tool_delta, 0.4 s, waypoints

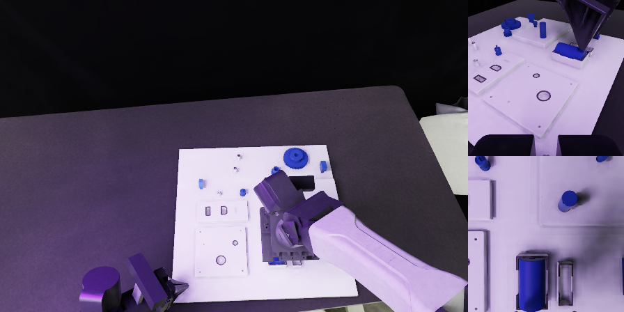R 104 754 271, 0 95 32, 100 -1 4, 57. L -107 798 224, 75 38 54, 58 2 -81, 0. Camera 814, 0 82 57, 100 0 0

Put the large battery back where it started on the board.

R512495497501505501499 L491503499500496497500
